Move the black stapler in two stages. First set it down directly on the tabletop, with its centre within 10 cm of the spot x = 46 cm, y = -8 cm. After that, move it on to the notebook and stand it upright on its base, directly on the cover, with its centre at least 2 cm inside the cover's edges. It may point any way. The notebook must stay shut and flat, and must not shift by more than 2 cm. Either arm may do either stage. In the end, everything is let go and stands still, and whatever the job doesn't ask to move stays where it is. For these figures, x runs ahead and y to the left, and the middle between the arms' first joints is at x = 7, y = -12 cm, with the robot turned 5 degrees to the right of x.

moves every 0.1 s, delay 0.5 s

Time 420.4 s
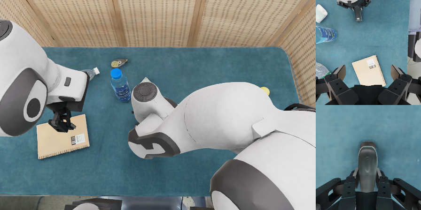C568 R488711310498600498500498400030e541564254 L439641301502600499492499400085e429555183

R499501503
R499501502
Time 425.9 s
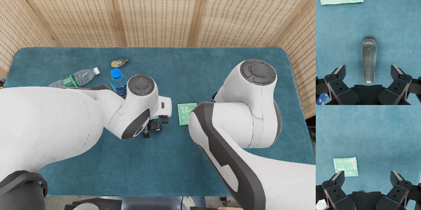C568 R548670303500600500500500400085e551548199 L488700311499600500500500400085e444554245

hold
L497513499500501500482
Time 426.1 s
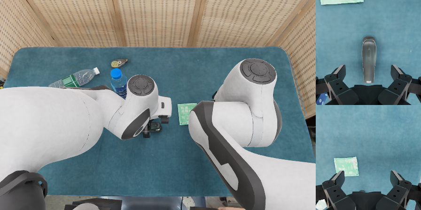C568 R548669304500600500500500400085e551548200 L488700311499600500500500400085e444554245

L496528498500501500482
L496538498499501500483
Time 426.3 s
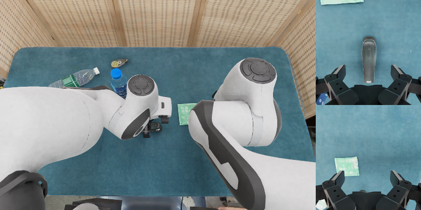C568 R548669304500600500500500400085e551548200 L488700311499600500500500400085e444554245

L498546496
L501540496
L503530497
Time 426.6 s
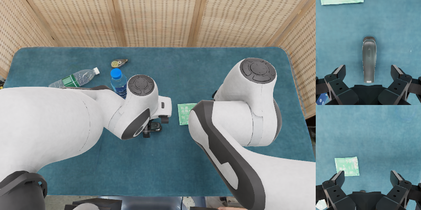C568 R548669304500600501500501400085e551548200 L488700311499600501500501400084e444554245

L504519499
L504511502
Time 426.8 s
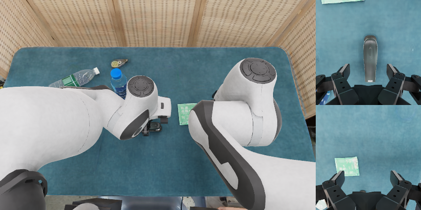C568 R548669304500600501500501400085e551548200 L487702312499600503499503400067e444554247

L505507504
L504507504
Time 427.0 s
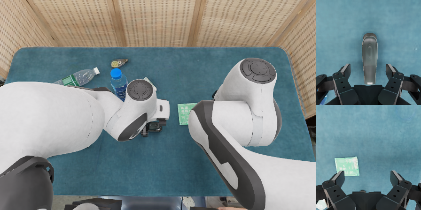C568 R548669304500600501500501400085e551548200 L486707311499600502499502400067e445556251

L503507502499499499460
L502507501499499499460
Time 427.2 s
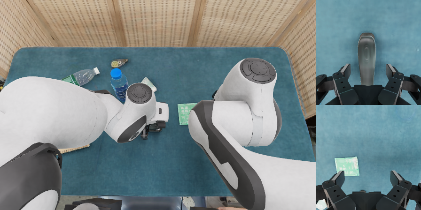C568 R548669304500600501500501400085e551548200 L486710310499600501499501400067e445557253

L500505500500500500460
L500502500500500500460
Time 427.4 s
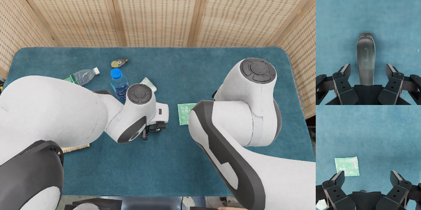C568 R548669304500600501500501400085e551548200 L486710310499600501499501400067e446557254

L499499500500500500463
L500498500500500500471
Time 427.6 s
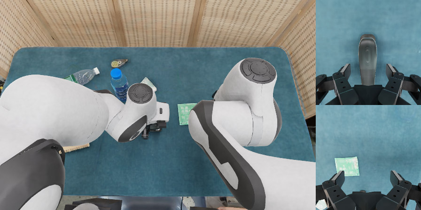C568 R548669304500600501500501400085e551548200 L487711311499600500499500400059e446558255

L500498500500500500471
L499498500500500500471
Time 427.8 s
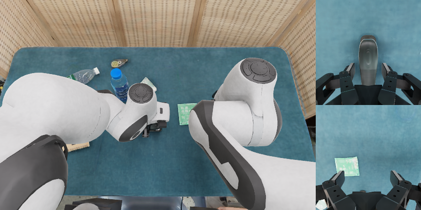C568 R548669304500600501500501400085e551548200 L487712311500600500499500400033e446559256

L499498499
L499498499
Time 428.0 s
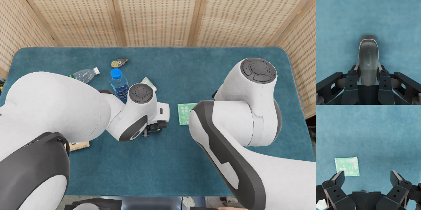C568 R548669304500600501500501400085e551548200 L487712311500600500499500400029e446559256

L499498499
L499498499
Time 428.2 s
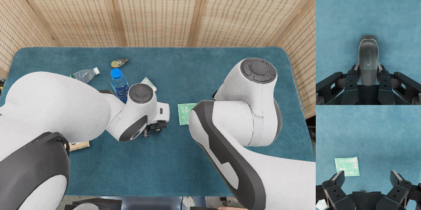C568 R548669304500600501500501400085e551548200 L487712311500600500499500400029e446559256

L499486499
L498474499
L495461499
L490450498
L489457498
L489468496
L490482492
L492493489
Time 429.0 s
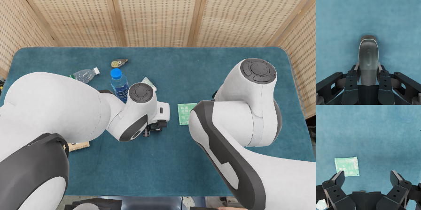C568 R548669304500600501500501400085e551548200 L488710311500600500501500400029e446558254

L493497489
L493497491
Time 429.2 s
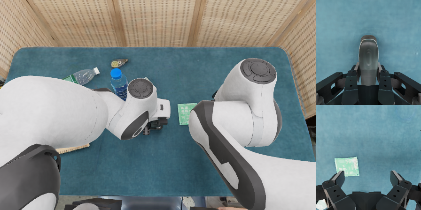C568 R548669304500600501500501400085e551548200 L487702313500600500501500400029e444555248

L494495493
L495494496
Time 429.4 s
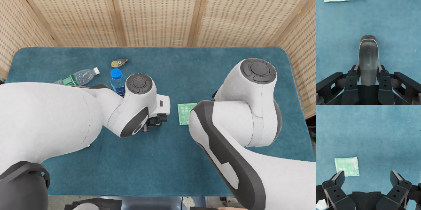C568 R548669304500600501500501400085e551548200 L487700313500600501501501400029e444554247

L497494498
L499495499
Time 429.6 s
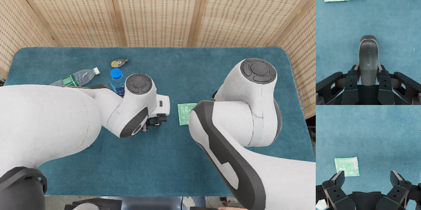C568 R548669304500600501500501400085e551548200 L486700312500600501500501400029e444554246

L501498500
hold
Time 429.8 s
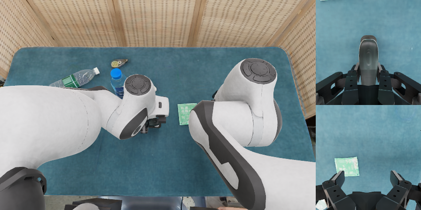C568 R548669304500600501500501400085e551548200 L486701311500600500500500400029e443553245

L501502501
L501503501
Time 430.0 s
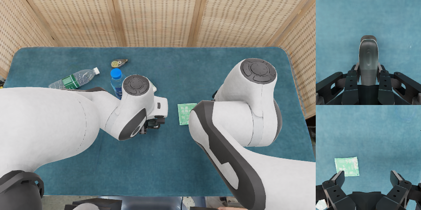C568 R548669304500600501500501400085e551548200 L485700310500600500499500400029e443553244

L501503501
L501503501
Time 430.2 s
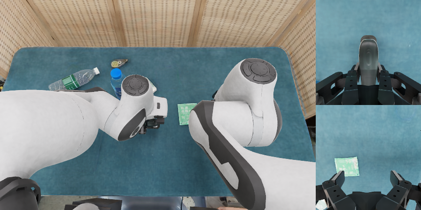C568 R548669304500600501500501400085e551548200 L485699310499600500499500400029e443552243

L501503501
L501503501
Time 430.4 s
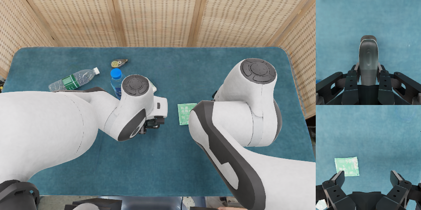C568 R548669304500600501500501400085e551548200 L485699310499600500499500400029e443552243

L501503501
L501503501
L501503501
L501503501
L501502501
L501502501
L501501502
L501500503
L502499503
L502499503
L502499503
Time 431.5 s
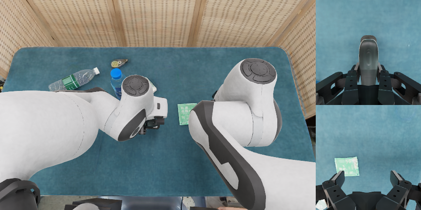C568 R548669304500600501500501400085e551548200 L484699310499600500499500400029e443553243

L502500502
hold
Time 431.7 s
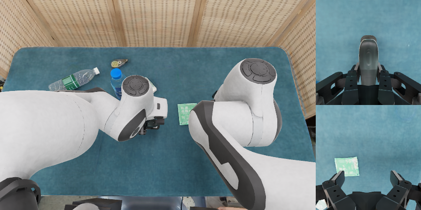C568 R548669304500600501500501400085e551548200 L484699310499600500499500400029e443553243

hold
hold
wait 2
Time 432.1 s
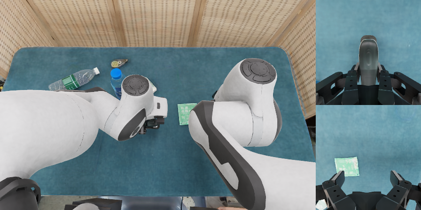C568 R548669304500600501500501400085e551548200 L485699310500600500499500400029e443553243

hold
hold
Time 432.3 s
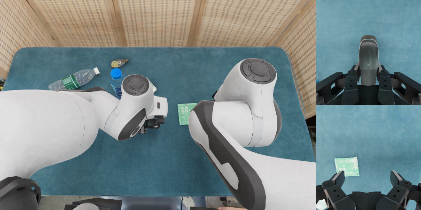C568 R548669304500600501500501400085e551548200 L485699310500600500499500400029e443553244

L490495499
L480491498
L460485495
L441480492
L420477487
L405475482
L399477478
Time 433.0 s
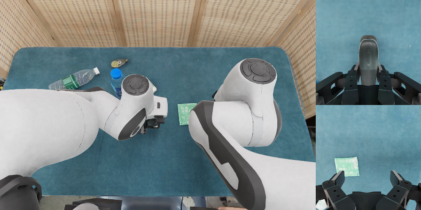C568 R548669304500600501500501400085e551548200 L484700311500600500500500400029e443553244

L400481475
L403485474
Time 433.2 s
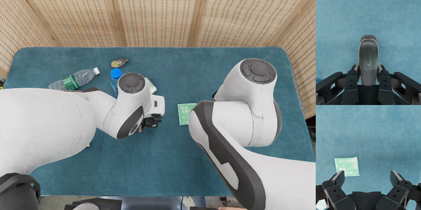C568 R548669304500600501500501400085e551548200 L480699312501600499500499400029e442552243

L407489474
L409492475
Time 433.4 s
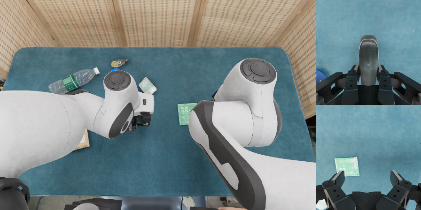C568 R548669304500600501500501400085e551548200 L467697313501600499499499400029e439551239

L410494477
L413501478
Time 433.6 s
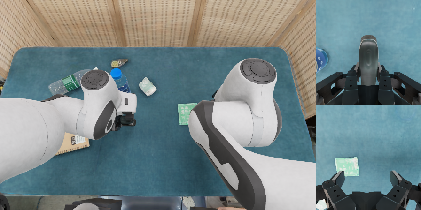C568 R548669304500600501500501400085e551548200 L452695312500600500500500400029e436549234

L416507479
L432518482
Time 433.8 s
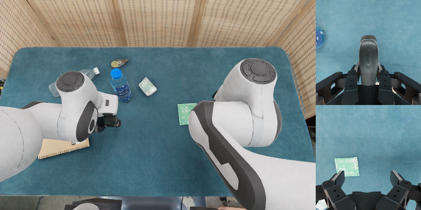C568 R548669304500600501500501400085e551548200 L438694310500600500500500400029e433549230

L445529486
L466536490
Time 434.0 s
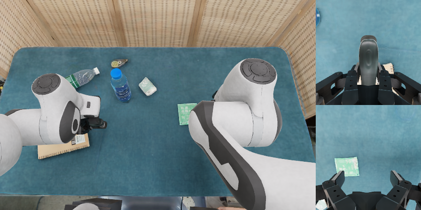C568 R548669304500600501500501400085e551548200 L424694308501600500501500400029e431548229

L481538494499502501490
L492533498
